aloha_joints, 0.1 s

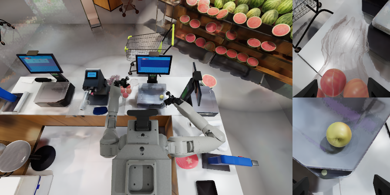R joints -16 -65 36 115 -65 -45 -7, 543 -248 230, 54 35 -76, 55 -84 0, 77. L joints 30 15 -7 -70 -27 25 59, 789 214 210, 56 -48 -67, -77 -60 -21, 59. Camera -111 -24 1471, 48 1 -88, 0 -100 -1
[0.530, 0.270, -0.125, -1.215, -0.472, 0.433, 1.035, 0.66, -0.286, -1.127, 0.636, 2.015, -1.128, -0.782, -0.116, 0.85]

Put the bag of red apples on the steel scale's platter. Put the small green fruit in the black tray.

[0.530, 0.270, -0.125, -1.215, -0.472, 0.433, 1.035, 0.66, -0.326, -1.122, 0.668, 2.003, -1.126, -0.775, -0.112, 0.86]
